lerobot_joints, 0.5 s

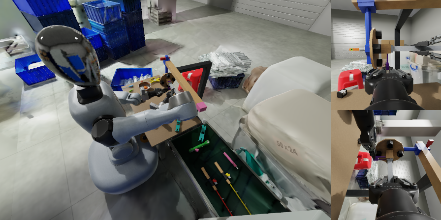R joints -138 -73 63 119 44 -33 71, 523 80 618, 81 59 1, -1 0 100, 18. L joints 75 -50 -6 -122 -29 1 -30, 529 174 550, 99 -13 2, -13 -99 -1, 10. Camera 75 -585 1304, 32 57 -76, 87 -49 0
{"right_j1.pos": -138.0, "right_j2.pos": -73.2, "right_j3.pos": 63.2, "right_j4.pos": 118.8, "right_j5.pos": 44.3, "right_j6.pos": -32.8, "right_j7.pos": 71.0, "right_grip.pos": 18, "left_j1.pos": 74.8, "left_j2.pos": -50.2, "left_j3.pos": -5.5, "left_j4.pos": -122.0, "left_j5.pos": -29.3, "left_j6.pos": 1.2, "left_j7.pos": -30.4, "left_grip.pos": 9}

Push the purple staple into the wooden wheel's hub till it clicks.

{"right_j1.pos": -138.0, "right_j2.pos": -73.2, "right_j3.pos": 63.2, "right_j4.pos": 118.8, "right_j5.pos": 44.3, "right_j6.pos": -32.8, "right_j7.pos": 71.0, "right_grip.pos": 0, "left_j1.pos": 74.3, "left_j2.pos": -49.6, "left_j3.pos": -6.5, "left_j4.pos": -124.0, "left_j5.pos": -30.4, "left_j6.pos": 3.2, "left_j7.pos": -30.8, "left_grip.pos": 0}
